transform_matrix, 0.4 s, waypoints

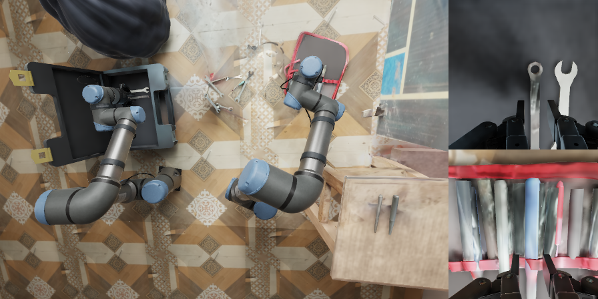R 627 -406 39, -2 -20 -98, 12 97 -20, 25. L 454 500 43, 0 0 -100, 98 20 0, 25. Camera 470 -143 1175, -21 9 -97, 10 -99 -12
right matrix: -0.992 0.124 -0.021 0.627 0.126 0.971 -0.203 -0.406 -0.005 -0.204 -0.979 0.039; gripper: 0.025
left matrix: -0.197 0.980 -0.003 0.454 0.980 0.197 0.002 0.500 0.003 -0.002 -1.000 0.043; gripper: 0.025

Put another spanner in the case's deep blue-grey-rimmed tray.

right matrix: -0.992 0.124 -0.020 0.628 0.125 0.971 -0.203 -0.402 -0.006 -0.204 -0.979 0.055
left matrix: 0.078 0.997 -0.007 0.490 0.997 -0.078 0.003 0.375 0.003 -0.007 -1.000 0.133; gripper: 0.024
